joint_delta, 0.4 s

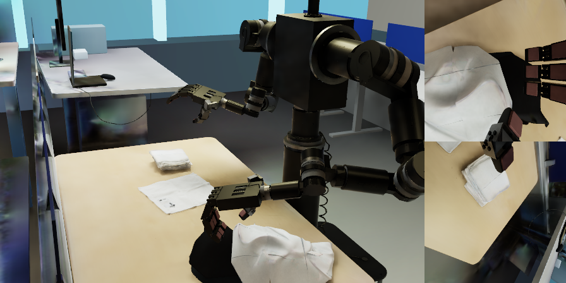R joints 95 -78 -132 -109 -90 86 64, 351 -474 256, 93 2 -37, 1 -100 -1, 117, tips -37 84 167, 68 210 227, 65 238 202, 65 257 170. L joints 65 48 115 92 99 27 35, 493 411 167, -12 -87 -48, -87 -15 48, 58, tips -22 -98 159, -23 -157 170, -29 -180 146, -28 -198 118. Camera 1034 1673 948, -32 -88 -34, -94 34 0

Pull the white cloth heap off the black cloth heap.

Rt500500500i500500500m500500500r500500500 L523498514498475470535499t501500500i500501500m500500500
